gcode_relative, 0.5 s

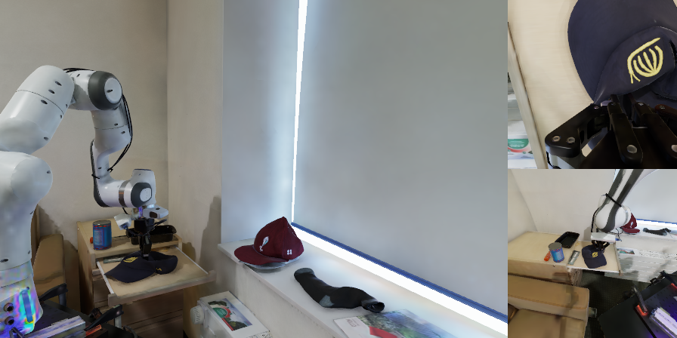R 539 112 21, 0 0 -100, 56 83 0, 11. Camera -392 -827 531, 88 45 -12, 46 -89 3

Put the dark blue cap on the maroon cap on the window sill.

G91 G1 X-3.5 Y-13.1 Z63.3 A0.5 B-1.2 C-2.6 S0.4
